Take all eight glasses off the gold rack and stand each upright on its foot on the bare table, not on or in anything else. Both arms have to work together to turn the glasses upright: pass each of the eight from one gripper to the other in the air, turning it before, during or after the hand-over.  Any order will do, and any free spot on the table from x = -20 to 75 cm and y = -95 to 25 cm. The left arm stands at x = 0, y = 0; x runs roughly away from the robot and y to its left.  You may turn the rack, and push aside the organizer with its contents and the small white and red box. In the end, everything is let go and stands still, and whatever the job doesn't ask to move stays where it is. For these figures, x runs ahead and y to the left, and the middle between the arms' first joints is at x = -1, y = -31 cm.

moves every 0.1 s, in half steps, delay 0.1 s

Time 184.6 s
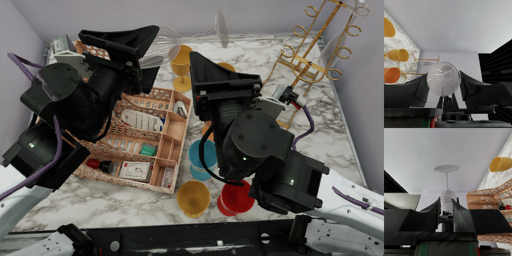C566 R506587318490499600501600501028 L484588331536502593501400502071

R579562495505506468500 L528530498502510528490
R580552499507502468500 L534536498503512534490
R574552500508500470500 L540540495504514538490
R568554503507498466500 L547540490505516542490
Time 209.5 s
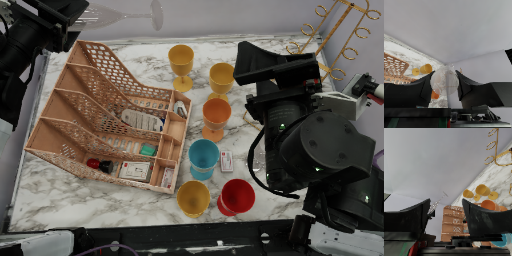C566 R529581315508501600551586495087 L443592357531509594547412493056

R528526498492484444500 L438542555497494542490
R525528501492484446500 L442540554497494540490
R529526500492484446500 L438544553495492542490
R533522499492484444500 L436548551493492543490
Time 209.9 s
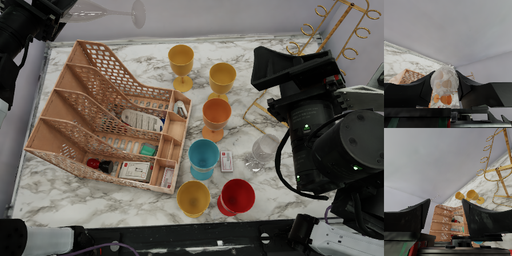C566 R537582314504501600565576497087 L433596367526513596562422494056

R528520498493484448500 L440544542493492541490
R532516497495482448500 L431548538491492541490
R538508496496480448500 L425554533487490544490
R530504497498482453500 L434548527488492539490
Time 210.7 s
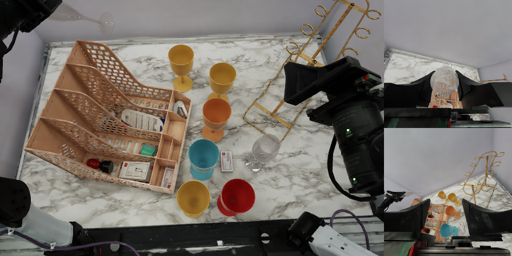C566 R554585313498505600590545500087 L414605378514525596586448501056

R529486492503474456500 L431566485477504542490
R519488494502476463500 L444554486479506535490
R521486493505478466500 L439562477475508536490
R507484492505474468500 L444572468471512537490
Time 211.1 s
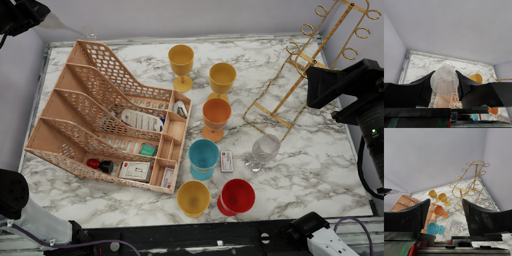C566 R562586312496507600596529501087 L404611377508533594593464504056

R501484494505476474500 L458566468474512530490
R497480497506482482500 L460572458470514529490
R483478496506482488500 L462578451467516528490
R483476498507486492500 L469572452469516525490
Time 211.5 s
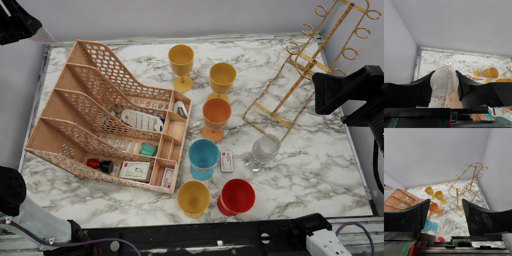C566 R565586311491509599598520507087 L396618373506544590598479504056

R489476498507492494500 L471578443466518522490
R494474499507494496500 L473584436464518520490
R495478503507496496500 L479586435463518518490
R497486505 L483598432461518517490
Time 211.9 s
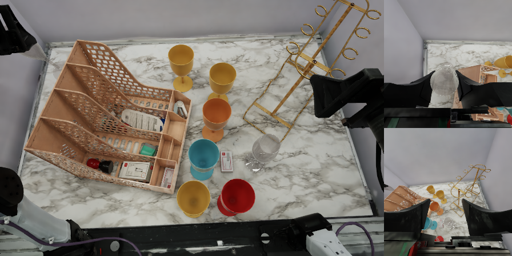C566 R563585310487507599598518512087 L390625367504554584600491501056

R498496509 L486610429460518513490
R500496508 L491604432463518510490
R499496506 L496598444471514508490
R500494502 L501584457479512507490
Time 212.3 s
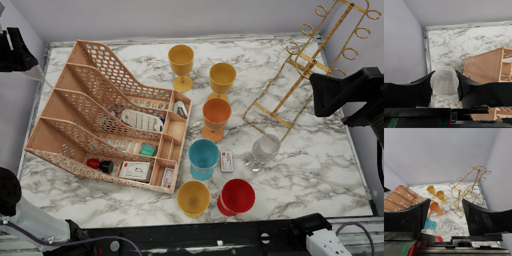C566 R563584311486507599598516513087 L386637360505566575600497495056

R500496500 L505574468485510505490
L503548479493508506490
L501530487499504504490
L502524489
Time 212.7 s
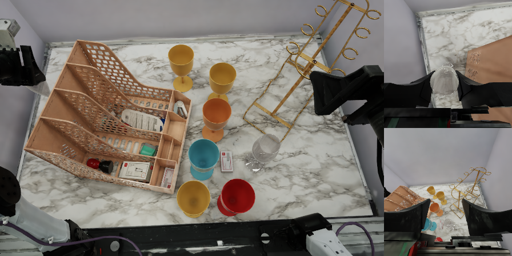C566 R563583311486506599598516513087 L386649357507572569600498492056

L504522489
L505520487
L505516487
L505514487
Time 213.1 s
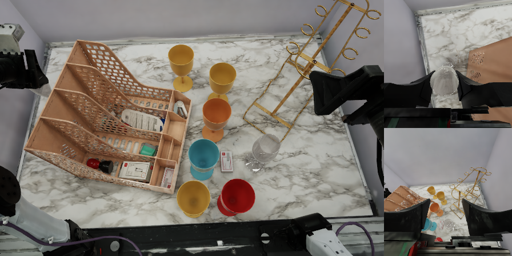C566 R562583311485506599598516514087 L386653358507572569600498491056

L505514487
R504502499 L507514484
L507510484
L508506482
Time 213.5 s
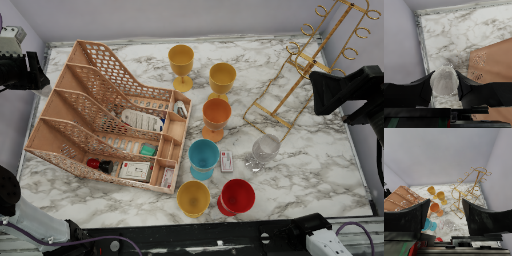C566 R562583311485506599598516514087 L385655358507572570600498491056

L509502484
L508502482
L508502480
L508504480
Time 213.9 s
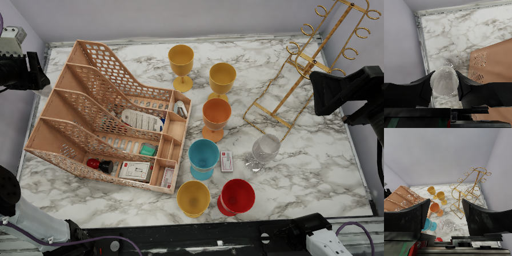C566 R562583311485505599598516514087 L385655358507571570600499491056

L508502482
L506500488
L503502493
L503504495
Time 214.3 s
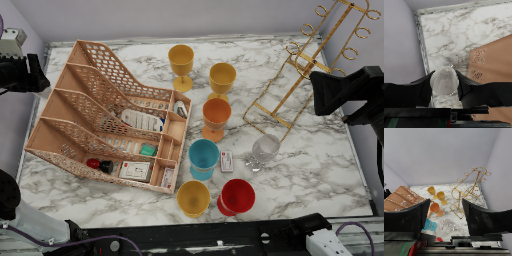C566 R562583311485505599598516514087 L386655356507571570600499491056

L503508495
L503506495
L501506496
L500504498
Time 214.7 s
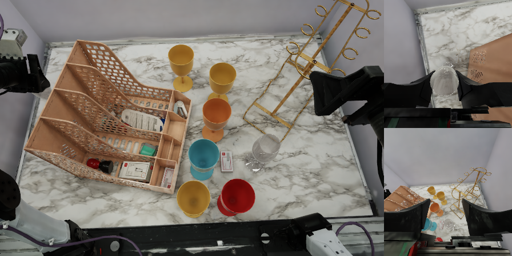C566 R562583311485505599598516514087 L386655356507572569600499491056

hold
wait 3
L500506502502500502490
L499512504
L499516504505500503490
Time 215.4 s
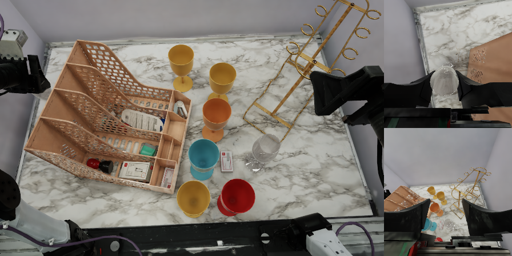C566 R562583311485505599598516514087 L386656355507573568600499491056

L496510509507500505490
L496512509509500504490
L494516510507500505490
L493516508505500503490
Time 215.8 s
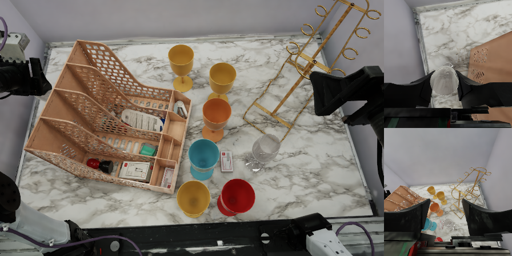C566 R562583311485506599598516513087 L386657355506571570600500491056

L495516507
L495514505
L497514505
L497516503
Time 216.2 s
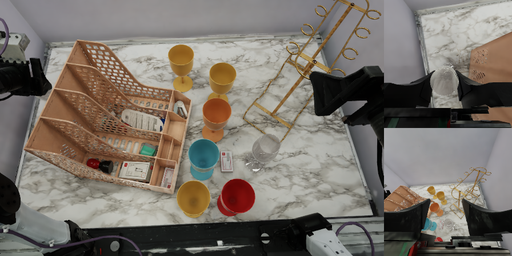C566 R562583311485506599598516513087 L386657356506570572600501491056

L497514503
L497514503
L500514500
L500514500
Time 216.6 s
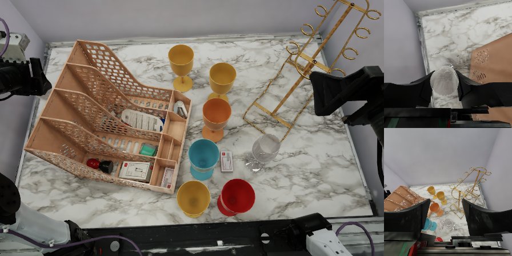C566 R562583311485506599598516513087 L386657356506569572600502491056

L500514500
L498514498
L500514498
L500512498
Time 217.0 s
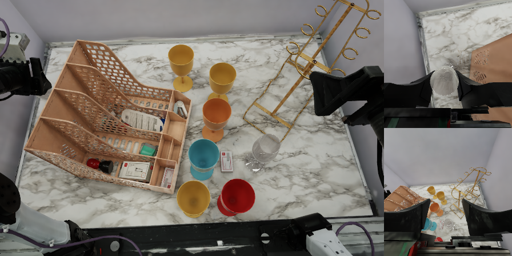C566 R562583311485506599598516513087 L385657357505569573600502491056

L502512498
L501512496
L501512496
L501512496
L503512495496500499533
L503512495496500499533
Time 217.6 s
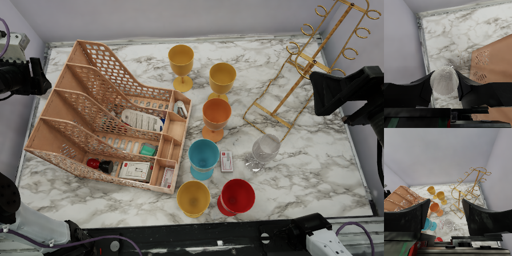C566 R562583311485506599598516513087 L385657357505568573600502491056

L501512496496500499531
L502490498
L501462504509500502500
L500456508513502503500
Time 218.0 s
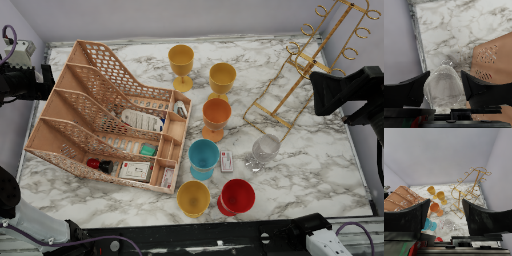C566 R562583311485506599598516513087 L386665355506574567600499491087

L500456508513502503500
L499432504511502504500
L502410500511502504500
L503386495509502502500
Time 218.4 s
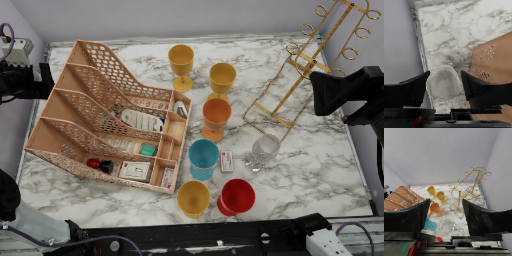C566 R562583311485506599598516513087 L386660355506572569600501491087

L505378485
L522382469
L539392454499502494500
L564406437498502492500
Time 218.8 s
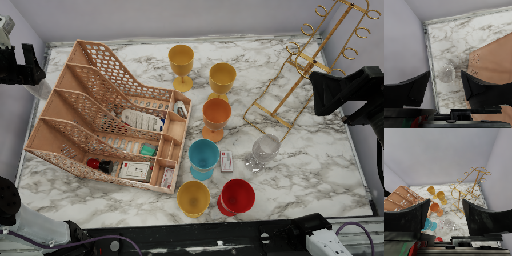C566 R562583311485506599598516513087 L386641355503567574599505491087

L581408431500502492500
L596410427505500493500
L599410431508498492500
L595416432511496493500
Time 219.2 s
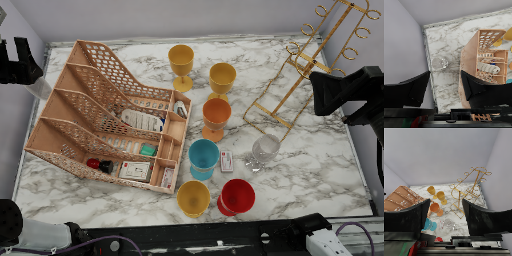C566 R562583311485506599598516513087 L397624345506564576599505489087

L590426433510492492500
L590438435508492490500
L591446439508490490500
L587448442508490488500
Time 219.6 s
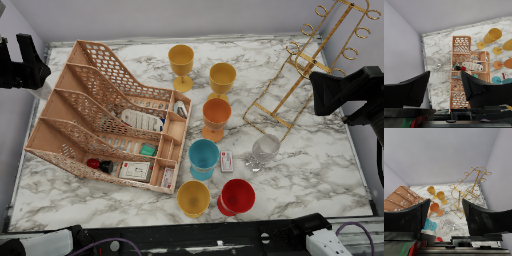C566 R562583311485506599598516513087 L413608334508556583599505487087

L583444442510488488500
L567448452511488487500
L555450461514486489500
L527470482508486492500
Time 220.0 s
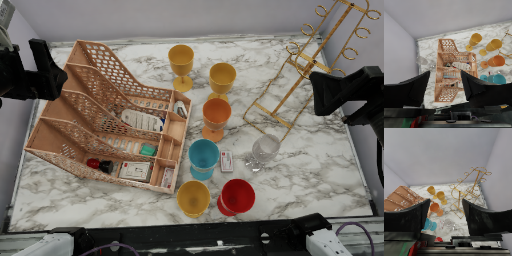C566 R562583311485506599598516513087 L428598324512548587599502485087

L506488499503486493500
L491502514497486495500
L490510519495488497500
L492510518495490497500
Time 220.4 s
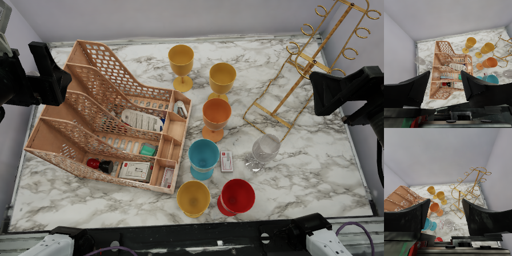C566 R562583311485506599598516513087 L432595320511545589599501487087

L494508518498492498500
L496506517498494498500
L498502511
L499498506
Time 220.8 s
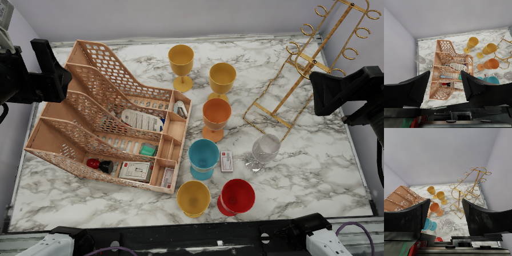C566 R562583311485506599598516513087 L431596322508547588600500491087

L500494502
L500492500
L502492500
L502494500
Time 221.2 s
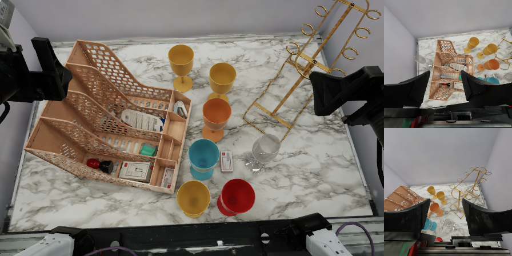C566 R562583311485506599598516513087 L431596323508547588600500491087

hold
hold
hold
hold
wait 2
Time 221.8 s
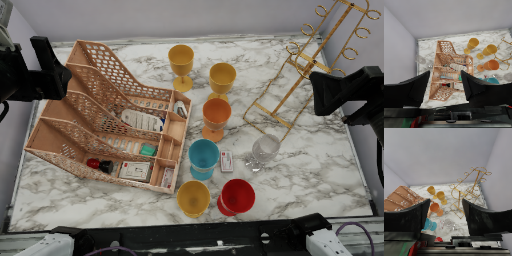C566 R562583311485506599598516513087 L431596323508546588600500491087

hold
hold
hold
hold
hold
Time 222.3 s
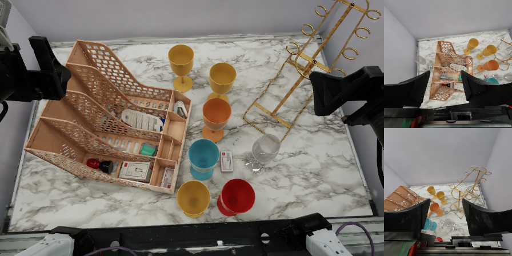C566 R562583311485506599598516513087 L431595323508546589600500491087

L500504502
L500504502
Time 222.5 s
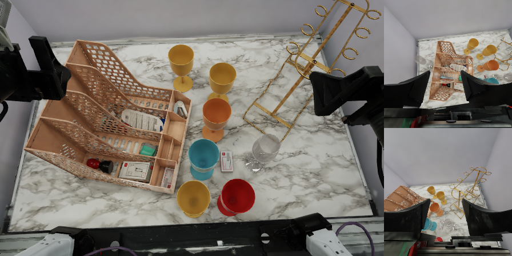C566 R562583311485506599598516513087 L431595323508546589600500491087

done
